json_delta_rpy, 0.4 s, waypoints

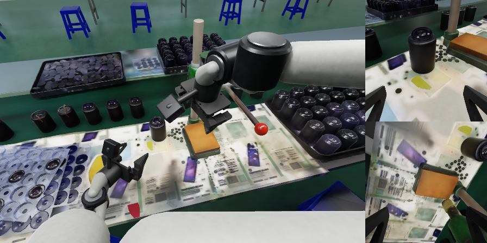R 395 19 261, 17 10 -98, 81 55 19, 89. L 419 219 81, 87 -46 -19, -47 -88 0, 89. Base. Camera 65 60 583, 70 0 -72, 0 -100 0

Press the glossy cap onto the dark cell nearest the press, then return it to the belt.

{"right": {"position": {"x": -41.0, "y": -75.0, "z": 40.1}, "rotation": {"roll": -0.4, "pitch": -4.9, "yaw": 16.1}, "grip": 1.00}, "left": {"position": {"x": 0.1, "y": 0.7, "z": -0.5}, "rotation": {"roll": 0.2, "pitch": 0.1, "yaw": 0.1}, "grip": 1.00}, "base": {"forward": 0.3, "left": 0.1, "turn_left": -0.1}}
